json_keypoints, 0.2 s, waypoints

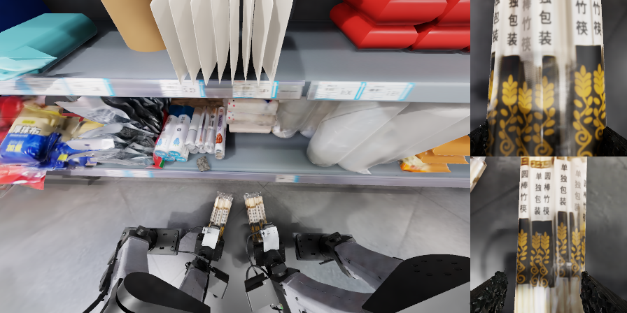R 17 -104 116, 53 12 -84, 17 -99 -3, 57. L 18 104 40, 56 -12 -82, -21 -98 0, 68. Camera 36 5 740, 50 2 -87, 3 -100 0
{"right": {"points": [-47.4, -117.7, 216.8, 10.5, -65.7, 117.7, 23.1, -141.3, 115.1]}, "left": {"points": [-49.9, 117.7, 138.1, 8.6, 60.9, 39.7, 26.9, 146.9, 40.2]}}

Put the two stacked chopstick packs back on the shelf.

{"right": {"points": [-46.3, -120.9, 217.0, 14.6, -72.0, 118.0, 27.8, -147.9, 118.7]}, "left": {"points": [-49.1, 116.7, 138.5, 13.5, 80.4, 39.8, 23.2, 126.8, 40.3]}}
